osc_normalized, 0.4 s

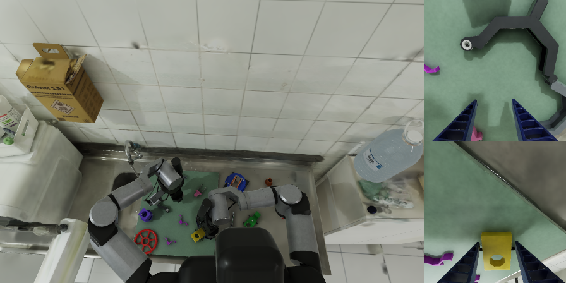R 208 108 31, -15 22 -96, -82 -57 0, 49. L 377 236 56, -6 5 -100, 82 57 -2, 48. Camera 58 50 1170, 48 0 -88, -2 -100 -1

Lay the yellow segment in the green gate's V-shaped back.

[0.000, 0.006, -0.012, 0.000, 0.000, 0.000, 0.86, 0.000, 0.000, 0.000, 0.000, 0.000, 0.000, 0.05]
